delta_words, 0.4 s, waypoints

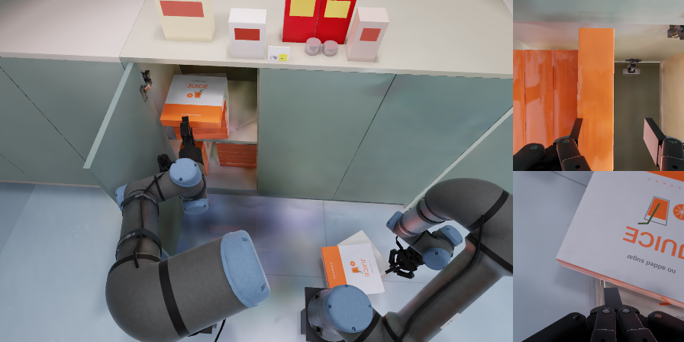R 560 1279 280, -45 87 -22, -43 0 90, 0. L -236 788 661, -20 -4 98, -2 -100 -4, 56. Camera 1454, 0 86 52, 100 0 0

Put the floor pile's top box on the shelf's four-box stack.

R right 14 down 10 away 13 ccw 5 close 1 L left 2 up 14 away 12 tipaway 0 close 1
